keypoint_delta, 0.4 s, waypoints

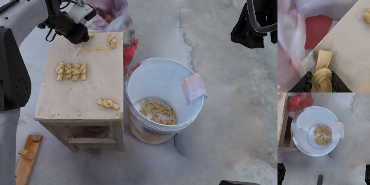R 233 242 256, -9 87 48, 99 1 17, 94. L -161 539 508, 35 85 39, 74 0 -68, 24. Camera 553, 6 88 47, 100 -7 0

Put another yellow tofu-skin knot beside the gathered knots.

R500500500 L500498500495501500503502493
